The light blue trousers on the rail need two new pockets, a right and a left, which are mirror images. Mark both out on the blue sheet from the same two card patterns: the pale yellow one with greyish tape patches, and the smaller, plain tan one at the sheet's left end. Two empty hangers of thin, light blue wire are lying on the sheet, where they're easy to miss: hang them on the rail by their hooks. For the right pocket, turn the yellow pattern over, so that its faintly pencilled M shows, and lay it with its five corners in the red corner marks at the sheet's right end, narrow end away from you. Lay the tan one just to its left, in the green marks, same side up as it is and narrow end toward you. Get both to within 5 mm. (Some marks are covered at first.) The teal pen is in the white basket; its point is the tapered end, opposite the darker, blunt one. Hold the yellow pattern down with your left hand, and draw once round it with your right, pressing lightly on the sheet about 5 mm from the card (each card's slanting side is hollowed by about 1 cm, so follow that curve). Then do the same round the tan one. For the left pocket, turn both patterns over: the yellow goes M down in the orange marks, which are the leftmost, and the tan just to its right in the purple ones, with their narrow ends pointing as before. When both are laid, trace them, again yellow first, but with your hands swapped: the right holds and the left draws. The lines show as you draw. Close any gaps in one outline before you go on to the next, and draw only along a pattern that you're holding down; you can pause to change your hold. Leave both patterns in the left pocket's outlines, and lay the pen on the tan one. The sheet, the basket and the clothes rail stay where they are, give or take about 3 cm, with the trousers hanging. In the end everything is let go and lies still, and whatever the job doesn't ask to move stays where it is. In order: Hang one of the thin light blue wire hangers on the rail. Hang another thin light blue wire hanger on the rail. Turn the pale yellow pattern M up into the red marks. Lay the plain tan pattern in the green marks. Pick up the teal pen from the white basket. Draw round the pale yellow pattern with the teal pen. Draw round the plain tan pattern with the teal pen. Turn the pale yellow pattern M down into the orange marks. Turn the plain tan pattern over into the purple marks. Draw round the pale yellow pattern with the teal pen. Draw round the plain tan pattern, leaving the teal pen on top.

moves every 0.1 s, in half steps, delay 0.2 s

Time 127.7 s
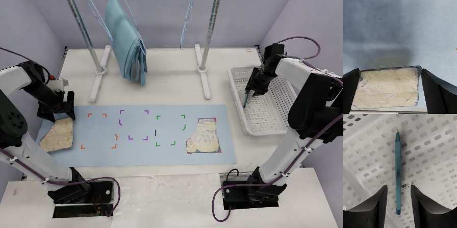C564 R604667356515593532591499459030 L392669321499600504599500511078

L565446489496562501490
L561446486497562503490
L560454483497562503490
L560460483497562503490
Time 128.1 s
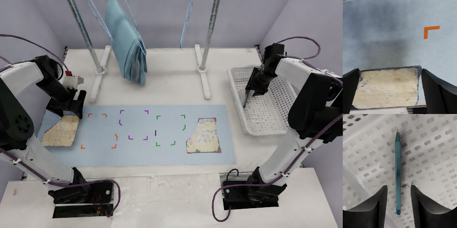C564 R604667356515593532591499459030 L402665323500600503599500485078

L557466482495562504490
L555470482497562503490
L556474484497564503490
L555478482498564505490
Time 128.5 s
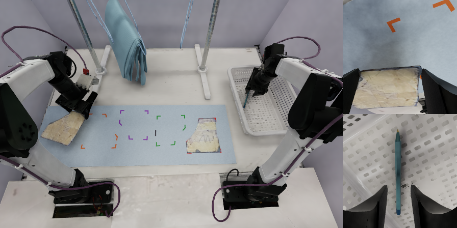C564 R604667356515593532591499459030 L413660323501600503590500457078

L554480485498564505490
L552482486500564504490
L552486486500564504490
L552488484500564504490
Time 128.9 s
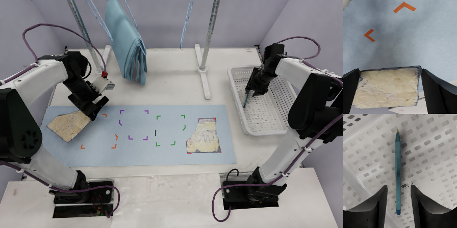C564 R604667356515593532591499459030 L423659323501600502573500432078

L552488486500562504490
L552490486500562504490
L552490486500562504490
L554492483499562503490
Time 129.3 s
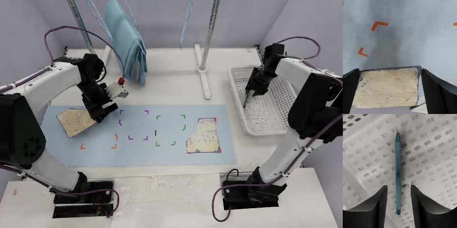C564 R604667356515593532591499459030 L431659322501600501553500415078

L554490483501562502490
L553490481501562502490
L554490479501562502490
L555488481503562501490
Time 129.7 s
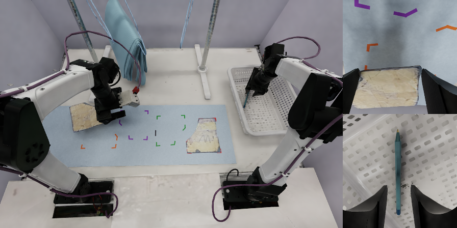C564 R604667356515593532591499459030 L441659321500600500527499404078

L555488481503562503490
L554488479503562503490
L554486479503562503490
L553486477503562501490
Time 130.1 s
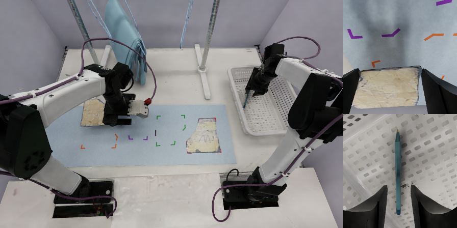C564 R604667356515593532591499459030 L451659318500600499494499400078

L551486478503560501490
L551486476503560501490
L551488471503562503490
L553488470503562503490
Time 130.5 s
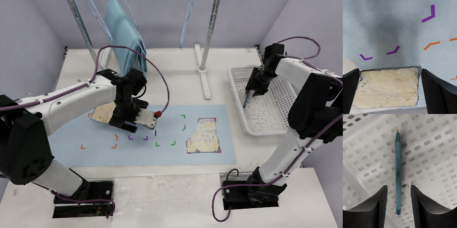C564 R604667356515593532591499459030 L460659316500600499469500405078

L552490469503562503490
L552490473504562500490
L552494473504562500490
L552496473504562500490
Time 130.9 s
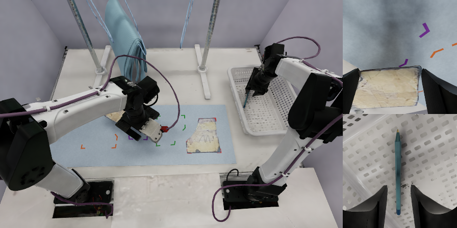C564 R604667356515593532591499459030 L471659311500600500440500420078

L555500472504562500490
L556504473504562500490
L556510473505562502490
L555516472505562502490
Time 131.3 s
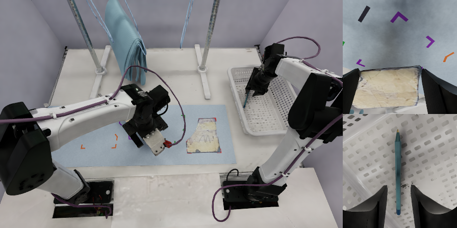C564 R604667356515593532591499459030 L480659307500600500420500440078

L557524469503564503490
L556532467502564506490
L555536465502562506490
L553536466502560506490
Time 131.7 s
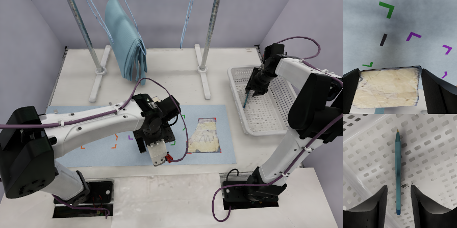C564 R604667356515593532591499459030 L488660303501600501408502462078

L537526475503546503490
L525526477501538504490
L517524478501530504490
L514528475500526506490
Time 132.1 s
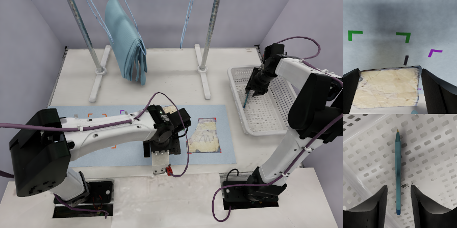C564 R604667356515593532591499459030 L498665297501600501400501490078

L508524477500522506490
L503524486500516506490
L497522493501510504490
L494524496501508504490
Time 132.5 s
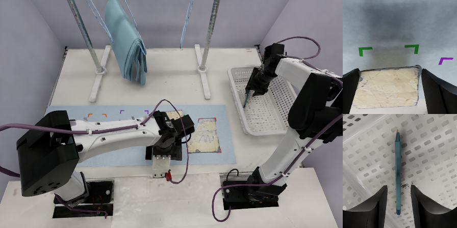C564 R604667356515593532591499459030 L501668294500600501400500500078

L494526496501508504490
L496526495501508504490
L497526497501510504490
L494520496501508504490
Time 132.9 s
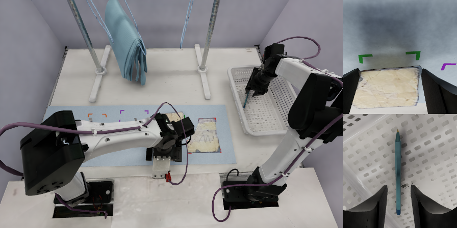C564 R604667356515593532591499459030 L501671294500600501400500502078

L495512498501508504490
L493506498501508504490
L493506498501508504490
L492506497501508504490
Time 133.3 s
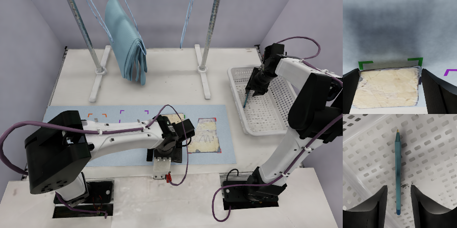C564 R604667356515593532591499459030 L502673293500600501400500503078

L492506497501508504490
L492504497501506502490
L493504498499506503490
L496502500
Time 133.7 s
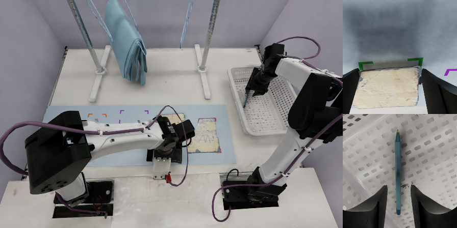C564 R604667356515593532591499459030 L502673293499600502400499504078

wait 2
L503500501500502500490
hold
L504502500500504500490
L504504500
L504502500
L505500502
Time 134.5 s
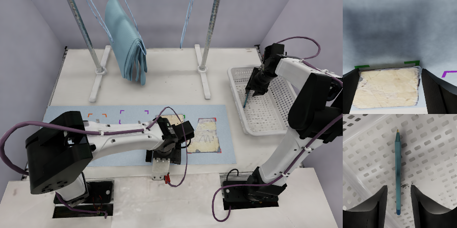C564 R604667356515593532591499459030 L500674293497600502400497504078

L505500502
L505500502
L505500502
L505500502
L505498502
L505498502
L503498501
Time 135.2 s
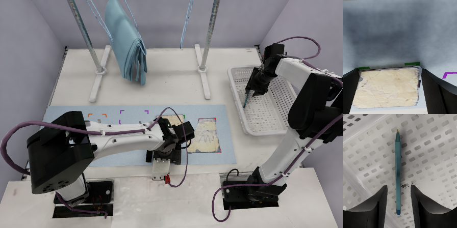C564 R604667356515593532591499459030 L501675293497600502400497504078

hold
L503498501
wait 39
L503500501
L508498503501502497490
L505500502
L505500502
hold
hold
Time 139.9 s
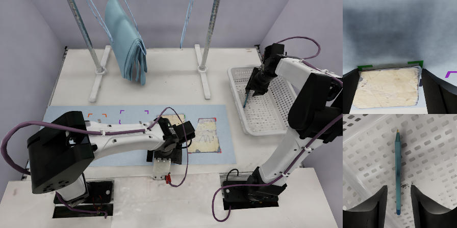C564 R604667356515593532591499459030 L502674293498600503400498505078

hold
R501506504 L500502500500502500514
R503512507 L500502500500502500514
R504512509 L499502498500502500513
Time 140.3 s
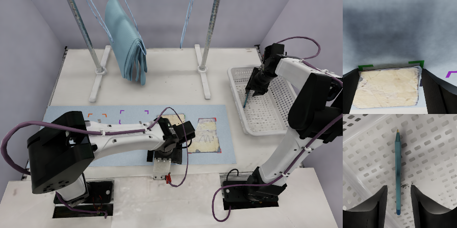C564 R604667356515593532591499459030 L502674293499600503400499505078

R502516510
R503516512
R503510512 L497502499
R502512510 L497502499
